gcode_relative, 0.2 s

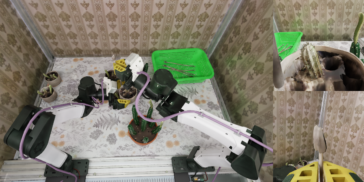R 282 41 428, 60 78 16, 77 -62 15, 4. L 289 10 220, 7 -100 -4, -100 -7 -2, 83. Camera -91 -12 840, 54 -3 -84, -3 -100 2

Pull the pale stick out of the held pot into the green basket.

T1 G91 G1 X17.0 Y-16.1 Z-13.8 A-4.1 B-0.9 C-2.5 S0.0
T2 G91 G1 X0.0 Y0.0 Z0.0 A0.0 B0.0 C0.0 S72.5
